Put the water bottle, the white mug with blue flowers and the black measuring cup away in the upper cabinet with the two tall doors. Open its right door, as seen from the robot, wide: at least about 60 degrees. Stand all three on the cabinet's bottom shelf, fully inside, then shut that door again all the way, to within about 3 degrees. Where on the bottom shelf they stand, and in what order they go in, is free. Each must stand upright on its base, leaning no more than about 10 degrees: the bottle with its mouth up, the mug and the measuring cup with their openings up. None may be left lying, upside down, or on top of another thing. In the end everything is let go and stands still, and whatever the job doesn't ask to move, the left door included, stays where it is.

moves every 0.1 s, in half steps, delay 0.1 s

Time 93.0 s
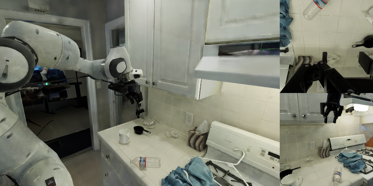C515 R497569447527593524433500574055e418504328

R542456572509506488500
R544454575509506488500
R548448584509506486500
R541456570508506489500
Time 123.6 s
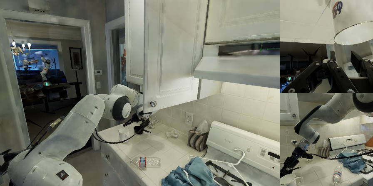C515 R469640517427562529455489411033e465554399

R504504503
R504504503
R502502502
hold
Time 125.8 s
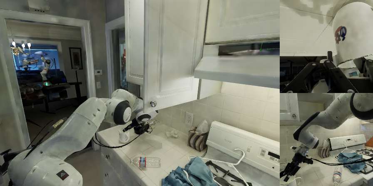C515 R469652516430566527455488412038e465560402

R503510515
R503506513498500498462
R505504513498500498462
R505504513498500498466
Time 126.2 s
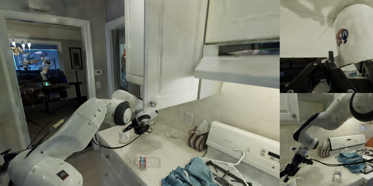C515 R469653517430566527455488411030e465561402

R504504511498500498475
R503504507498500498484
R502504502498500500490
R500504498498500500490
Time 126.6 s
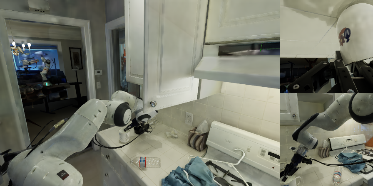C515 R469653519431567527454488412010e465562403

R501504496498498500490
R499504496
R499504496
R501504496
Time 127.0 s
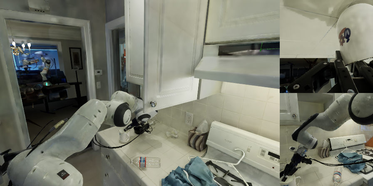C515 R469653519431567526455488412010e465563403

R501504496
R501504496
R501504496
R501504496
R501504496
R501504496
R501504496
R501504496
R501504496
R499494494
R499484494
R500466492
R500446492
R500428492
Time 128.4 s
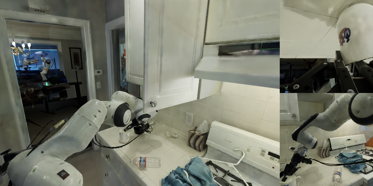C515 R469653519431568526455488411010e465563403

R498408491
R495404493
R493408492
R492426490
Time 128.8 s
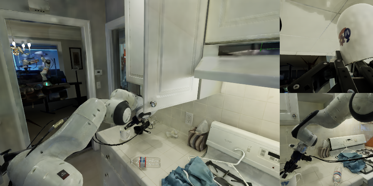C515 R470648519432568525456488411010e464561402

R490444488
R490456488
R488462487501502506491
R490460488501502506491
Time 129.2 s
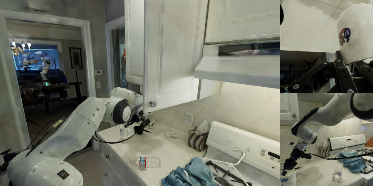C515 R470644519432569525456488411010e464559402

R490460488501502506491
R490460490
R489466492
R491478494
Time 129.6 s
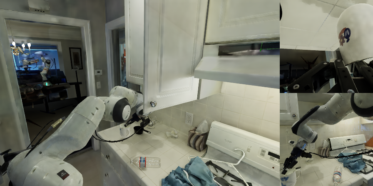C515 R470641518431568525456488411010e464557401

R491492496
R494502499
R498508502
R501508506
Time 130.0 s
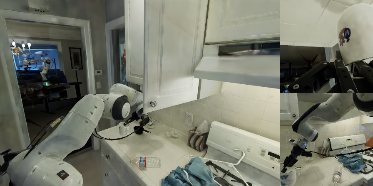C515 R469639517430567525455487412010e464554400

R505504507
R504502509
R504502509
R504502509
R504502509
R504502509
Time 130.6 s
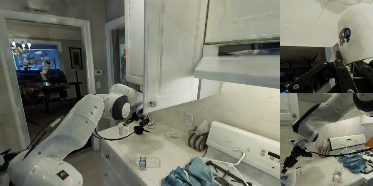C515 R469639517430566525455486412010e464554400

R503502507
R503502507
R503504505
R501504504
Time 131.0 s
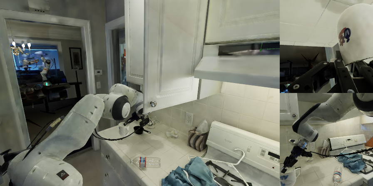C515 R469639517430567526455487412010e464554400

R502506502
R500506502
hold
hold
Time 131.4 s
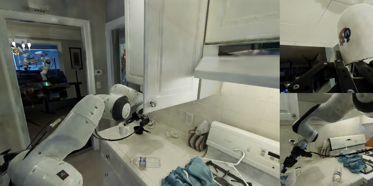C515 R469639517430567526455487412010e464554400

hold
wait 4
R512480492498508500491
R521462488496516499491
R541428478494530499491
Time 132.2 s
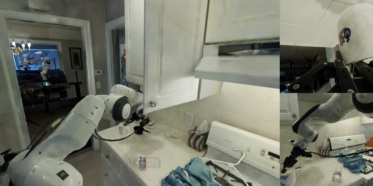C515 R470639518431567527454488412010e464554400

R555396462492542500491
R564372446490550500491
R565358432487554501491
R565356426487558501491
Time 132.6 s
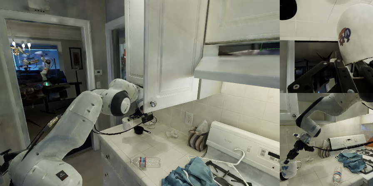C515 R480627519437567539439488422010e464545395

R561360423487560501491
R559368423487560501491
R559372424487560501491
R558376426487560501491
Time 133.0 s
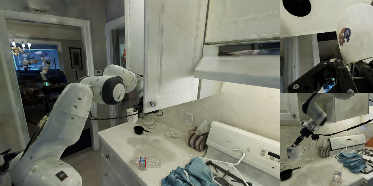C515 R492605514450569552420486442009e460529384

R559378431489560502491
R561380433487558501491
R565382434488558499491
R567382436488558498491
